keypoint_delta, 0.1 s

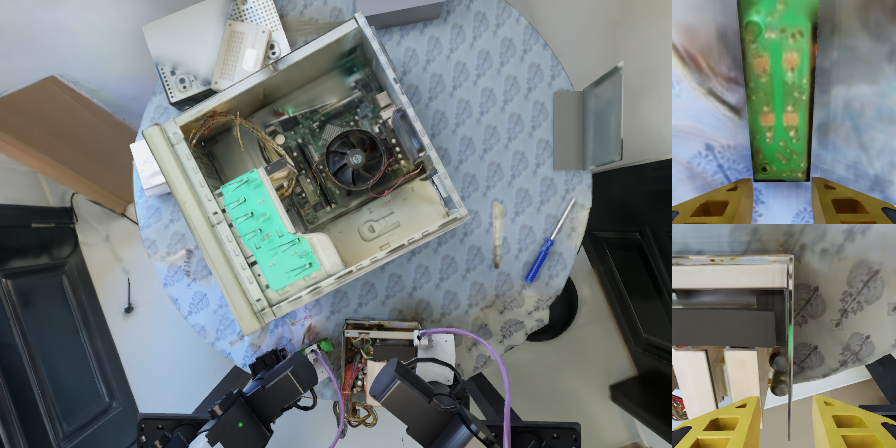R 104 734 -240, -2 100 3, 100 2 -1, 22. L -131 840 -253, 14 99 7, 46 0 -89, 25. Camera 857, -5 100 1, 100 5 0

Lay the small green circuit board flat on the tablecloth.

R501503497510501493501499493 L490502497486502507496502488
